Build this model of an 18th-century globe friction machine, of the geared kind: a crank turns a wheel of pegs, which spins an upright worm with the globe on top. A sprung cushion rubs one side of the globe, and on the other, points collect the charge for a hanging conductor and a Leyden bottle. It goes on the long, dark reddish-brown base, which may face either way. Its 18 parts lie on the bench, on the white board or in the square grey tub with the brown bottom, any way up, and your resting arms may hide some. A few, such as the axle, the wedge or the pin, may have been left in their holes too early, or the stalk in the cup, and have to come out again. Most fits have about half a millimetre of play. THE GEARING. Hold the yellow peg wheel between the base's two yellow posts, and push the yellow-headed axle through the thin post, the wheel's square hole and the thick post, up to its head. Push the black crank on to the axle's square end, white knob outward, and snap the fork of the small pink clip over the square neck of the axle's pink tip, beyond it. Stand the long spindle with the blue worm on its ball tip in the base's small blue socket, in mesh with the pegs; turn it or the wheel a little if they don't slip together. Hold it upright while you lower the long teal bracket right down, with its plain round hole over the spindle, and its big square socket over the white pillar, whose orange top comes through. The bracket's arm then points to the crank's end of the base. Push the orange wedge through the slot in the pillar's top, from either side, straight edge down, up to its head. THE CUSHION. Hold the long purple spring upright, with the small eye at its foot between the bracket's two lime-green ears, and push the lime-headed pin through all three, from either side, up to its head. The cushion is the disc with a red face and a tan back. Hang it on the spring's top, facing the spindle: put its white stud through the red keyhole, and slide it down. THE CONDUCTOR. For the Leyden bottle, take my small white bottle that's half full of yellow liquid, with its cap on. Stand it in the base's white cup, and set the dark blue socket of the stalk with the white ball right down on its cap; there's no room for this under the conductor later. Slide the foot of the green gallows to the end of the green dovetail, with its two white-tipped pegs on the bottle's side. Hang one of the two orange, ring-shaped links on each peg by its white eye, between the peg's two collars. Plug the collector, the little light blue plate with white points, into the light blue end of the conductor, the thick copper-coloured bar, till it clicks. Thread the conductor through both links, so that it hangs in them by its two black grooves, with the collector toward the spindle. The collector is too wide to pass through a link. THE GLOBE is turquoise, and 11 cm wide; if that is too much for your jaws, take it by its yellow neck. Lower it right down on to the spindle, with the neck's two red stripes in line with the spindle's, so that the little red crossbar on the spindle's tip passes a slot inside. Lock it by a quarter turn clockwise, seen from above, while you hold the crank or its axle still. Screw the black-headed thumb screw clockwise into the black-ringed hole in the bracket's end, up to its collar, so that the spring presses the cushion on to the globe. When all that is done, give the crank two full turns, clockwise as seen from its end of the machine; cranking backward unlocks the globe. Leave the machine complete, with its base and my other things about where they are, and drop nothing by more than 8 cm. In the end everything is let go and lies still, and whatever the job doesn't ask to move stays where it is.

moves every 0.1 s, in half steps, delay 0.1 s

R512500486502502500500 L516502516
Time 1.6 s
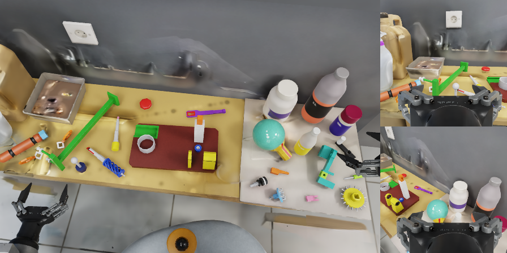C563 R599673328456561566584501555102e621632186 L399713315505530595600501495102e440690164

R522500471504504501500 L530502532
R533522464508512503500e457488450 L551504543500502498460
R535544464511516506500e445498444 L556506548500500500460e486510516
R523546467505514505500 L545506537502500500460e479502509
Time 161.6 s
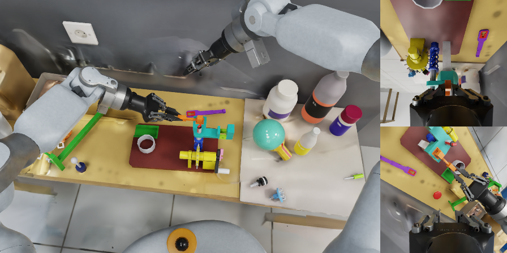C563 R497678387441580510431457442031e592587312 L494706365587549495506500600013e404635290

L496500499
L492500501
L490500501
L494500503
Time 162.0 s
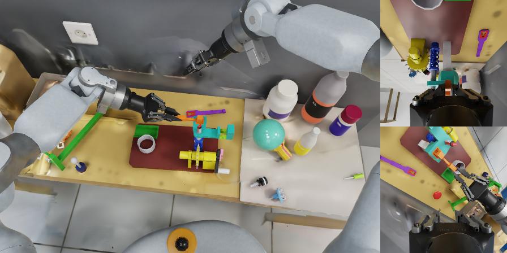C563 R497678387441580510431457442031e592587312 L493706365587548495506500600013e405635290

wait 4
L502500498
L502498498
L506498499
L508500499
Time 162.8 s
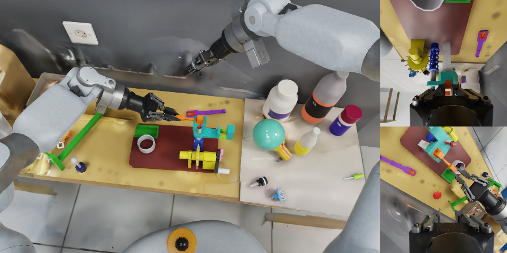C563 R497678387441580510431457442031e592587312 L493706365587548495506500600013e404635289

L510500499
L512500498
L514500498
L516500498
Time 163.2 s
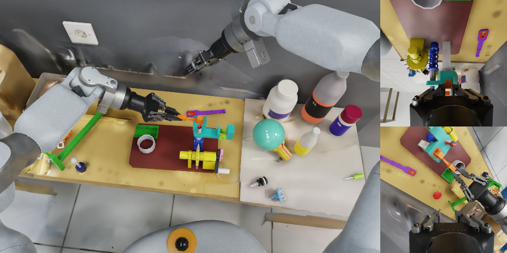C563 R497678387441580510431457442031e592587312 L494706365587549495506500600013e405635290

L516498498
L514498498
L514500498
L514500498
L514498498
L514498498
L514500498
L514500498
L514498498
L514498498
L514498498
L514498498
L514498498
L512500502
L509500505
L508504503
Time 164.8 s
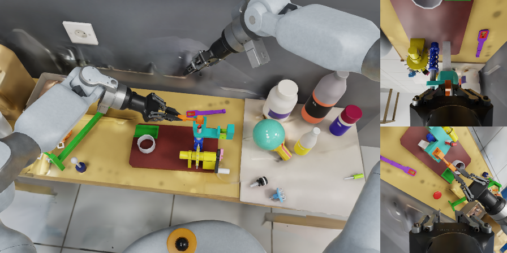C563 R497678387441580510431457442031e592587312 L494706365587549495506500600013e405635290

L508506501
L508504497
L509504495
L509502495
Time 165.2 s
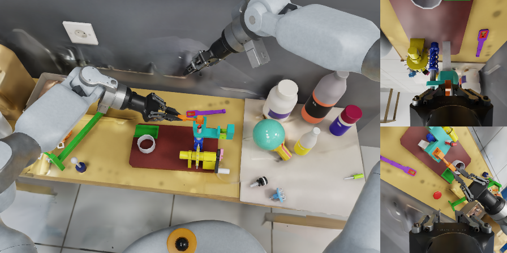C563 R497678387441580510431457442031e592587312 L494706365587549495506500600013e405635290

L509498493
L509496495
L508494497
L504496503
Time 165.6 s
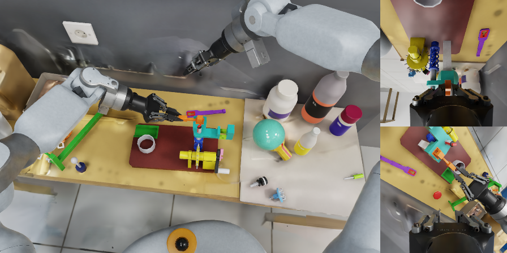C563 R497678387441580510431457442031e592587312 L495706365587549495506500600013e404635290

L503496506
L501500504
L500502500
hold
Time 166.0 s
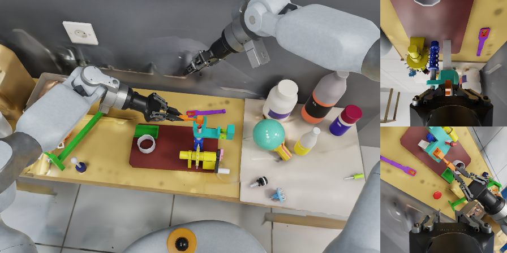C563 R497678387441580510431457442031e592587312 L495706365587549494507500600013e405635290

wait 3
L502500500
L506500501
L508500501
L510500499
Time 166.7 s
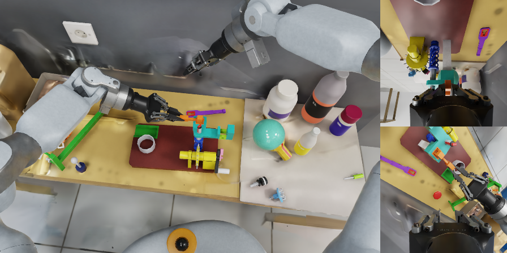C563 R497678387441580510431457442031e592587312 L496706365587548495506500600013e405635290

L512500500
L514500500
L518500499
L522500499
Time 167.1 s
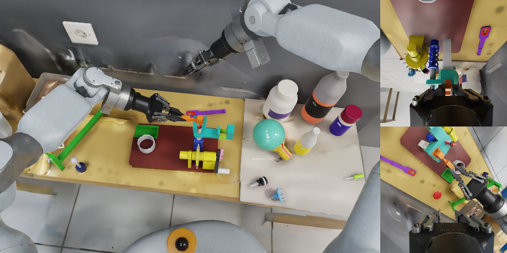C563 R497678387441580510431457442031e592587312 L497706365587548495506500600013e405635290

L524500499
L522500499
L518500499
L516502500
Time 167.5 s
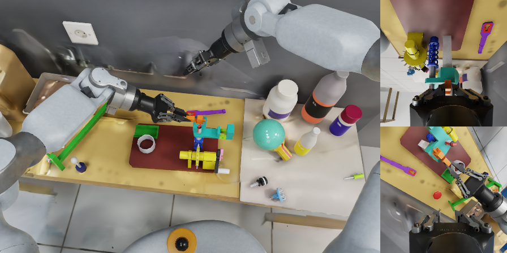C563 R497678387441580510431457442031e592587312 L501706364587548495506500600013e406635291

L518502499
L518502499
L512502500
L512502500
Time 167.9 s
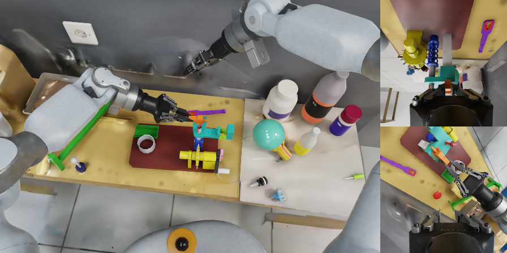C563 R497678387441580510431457442031e592587312 L502706364587548495506500600013e407635291

L512502500
L512502500
L512502500
L512502500
L512502500
L512502500
L512502500
L512502500
L512502500
L512502500
L512502500
L506500501
L500500500
Re486482498 L500500500500500500514
Re486482498 L500500500500500500513
L500500500500500500511
hold
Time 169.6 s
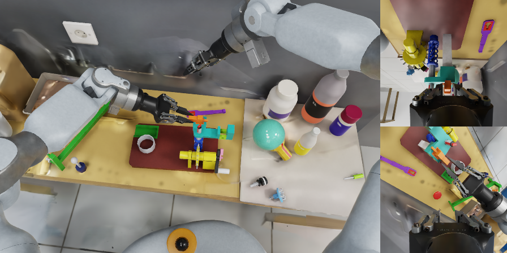C563 R497678387441580510431457442031e590585312 L502706364587548495506500600023e407635291

hold
hold
hold
R502496500500508498500 L492496501
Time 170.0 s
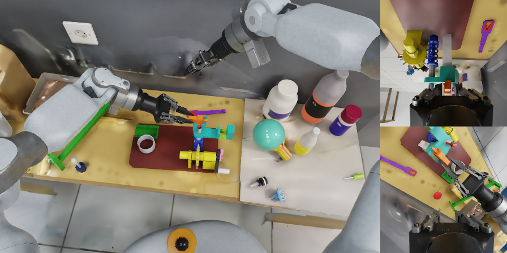C563 R498679387441580510431457442031e591585311 L502706364587548495506500600025e407635291

R506492499498516498500 L484490502
R515490494497522495500 L467482504
R525490495495528495500e491448475 L459474506
R534490491493532495500e492442469 L460482513506498503500
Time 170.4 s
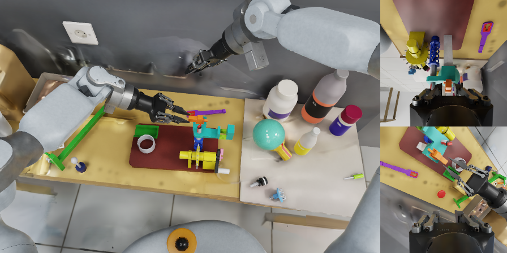C563 R499677387444581516423456453031e592581309 L498704364587548494506500600025e405634290

R548494490493534491500 L465492519511496506500
R550496489493534495500 L488524527515496508500
R552500487492532497500 L509548534515496510500
R538502491496520497500 L515540520509498507500
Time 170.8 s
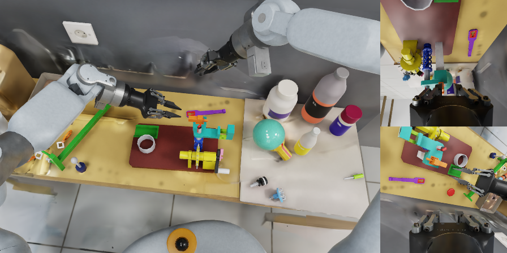C563 R508676385452584524413457477031e593573303 L493706369585553502503492600025e403632289

R536502491496518499500 L515540522509496507508
R546504490492524499500 L515552536515492510508
R547508492492524499500 L522554529513494510506
R549508493494524499500 L522552531512494512500
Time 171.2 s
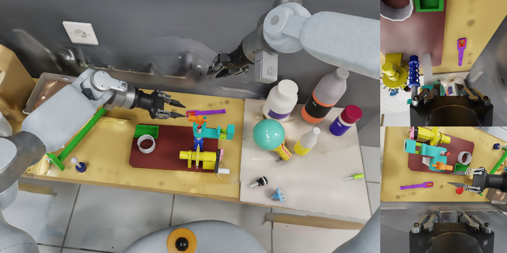C563 R516677383457586528410457493031e597571298 L497715376581557510500483598031e407635291

R558512490492526499500 L521554539516490514500
R554510489492524501500 L520548531514492514500
R558512490492524501500e540514477 L525548522512494514500
R568516489490528501500e546522476 L531550526512492514500e527524510
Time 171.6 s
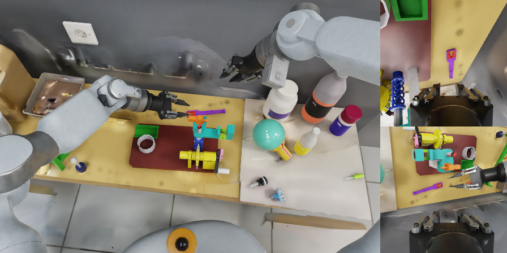C563 R527679381463588530410458512031e601570294 L500725384574563522495471596032e412637293

R554514491492524503500 L530544516509494509500e523528507
R554514491492520501500 L531530512507496505500
R564518491490524501500 L524526515509496507500
R566520493492524503500e540526477 L523526511507496509500
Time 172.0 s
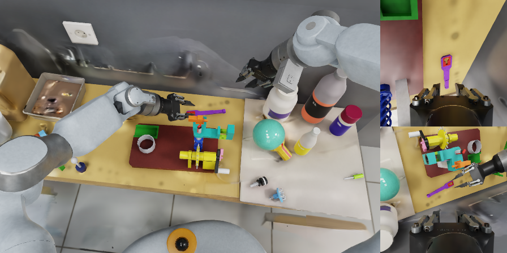C563 R539682379467590530414458530031e608574290 L505733388569566531493464593032e416640295

R564520491490522503500e543532478 L514518502
R564522489487524504500 L508506497
R565518495490524503500 Le497512495
R571522496490524503500 Le497514495
